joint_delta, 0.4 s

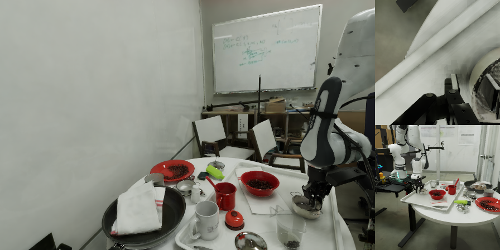R joints -18 27 -3 -151 31 177 -11, 343 -181 27, -1 0 -100, 64 77 0, 27. Camera 390 579 527, 56 -79 -24, -83 -56 -7

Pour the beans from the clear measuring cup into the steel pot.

R503491498497500499501501
